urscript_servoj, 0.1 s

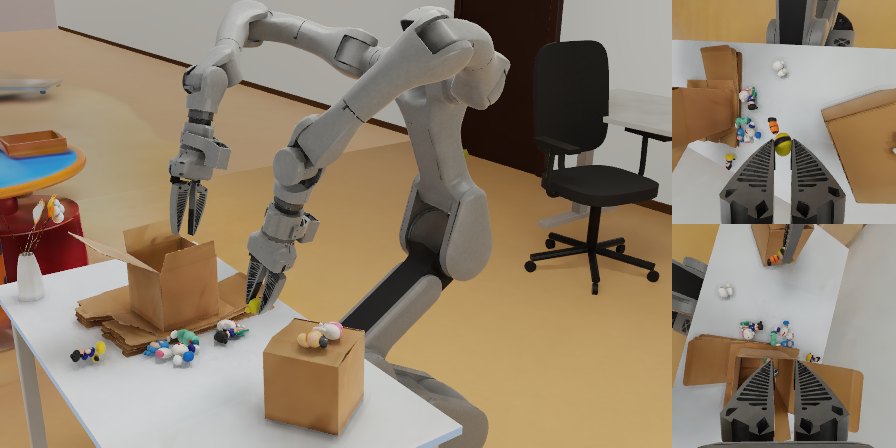R joints 48 -52 -123 -117 27 -37 49, 416 -147 272, 28 14 -95, 91 29 31, 37. L joints -56 35 155 -102 1 -23 -20, 372 121 182, 15 -30 -94, -22 92 -33, 29. Base. Camera 1037 1453 897, -51 -79 -34, -84 54 0
servoj([0.8458, -0.9097, -2.1479, -2.0487, 0.4749, -0.6525, 0.8554]) # right
rq_move(176) # right
servoj([-0.9774, 0.6030, 2.7033, -1.7751, 0.0178, -0.3982, -0.3552]) # left
rq_move(193) # left
set_base([0.000, 0.000, 0.0000])

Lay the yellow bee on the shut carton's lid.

servoj([0.7499, -0.7629, -1.9978, -2.1224, 0.5479, -0.9557, 0.7555]) # right
rq_move(175) # right
servoj([-1.0616, 0.7651, 2.7297, -1.7988, 0.0848, -0.4811, -0.4191]) # left
rq_move(205) # left
